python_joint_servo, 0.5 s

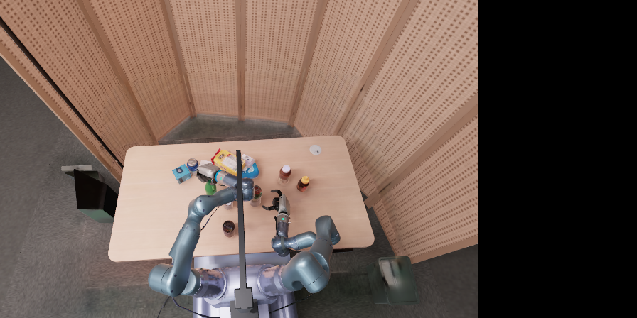R joints 39 -107 13 -99 -26 93 11, 411 -155 138, 51 82 -26, 85 -52 0, 85, tips -33 76 127, -47 151 132, -46 75 91, -54 66 71, -70 68 55. L joints -107 -104 -30 -42 -54 95 90, 477 140 246, -9 9 -99, 79 61 -1, 31, tips -5 94 117, 12 124 139, 18 75 88, 38 79 89, 57 85 84. Camera -104 -6 1432, 51 -1 -86, -4 -100 -2
right.servo_j([0.681, -1.869, 0.235, -1.722, -0.452, 1.618, 0.186])
right.gripper.move(0.085)
right.move_thumb(-0.033, 0.076, 0.127)
right.move_index(-0.047, 0.151, 0.132)
right.move_middle(-0.046, 0.075, 0.091)
right.move_ring(-0.054, 0.066, 0.071)
right.move_little(-0.070, 0.068, 0.055)
left.servo_j([-1.860, -1.814, -0.521, -0.738, -0.948, 1.650, 1.570])
left.gripper.move(0.031)
left.move_thumb(-0.005, 0.094, 0.117)
left.move_index(0.012, 0.124, 0.139)
left.move_middle(0.018, 0.075, 0.088)
left.move_ring(0.038, 0.079, 0.089)
left.move_little(0.057, 0.085, 0.084)

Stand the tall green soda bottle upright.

right.gripper.move(0.092)
left.servo_j([-1.862, -1.814, -0.521, -0.732, -0.942, 1.657, 1.571])
left.gripper.move(0.000)
left.move_thumb(-0.005, 0.094, 0.118)
